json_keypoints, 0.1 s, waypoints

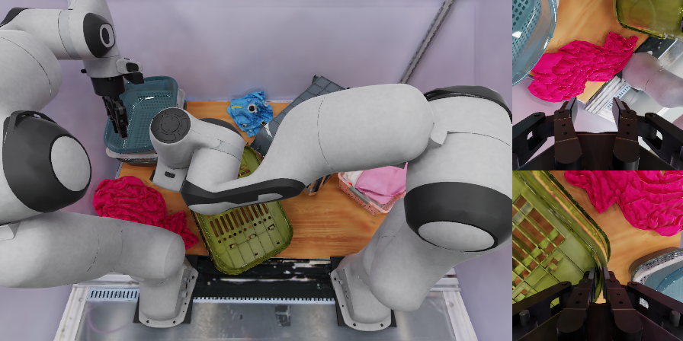R 235 222 264, 26 16 -95, 24 94 23, 8. L 336 414 329, -47 3 -88, -69 -64 34, 42. Camera -161 10 953, 50 2 -86, 1 -100 -1
{"right": {"points": [203.8, 202.3, 378.5, 231.7, 209.0, 261.2, 238.3, 235.0, 267.5]}, "left": {"points": [391.8, 410.7, 434.4, 314.2, 394.1, 339.2, 356.9, 434.2, 317.8]}}

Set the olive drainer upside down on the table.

{"right": {"points": [242.4, 239.4, 351.6, 262.2, 242.8, 232.8, 267.0, 262.0, 235.9]}, "left": {"points": [393.6, 410.5, 434.5, 316.0, 394.1, 339.2, 359.0, 434.2, 317.9]}}
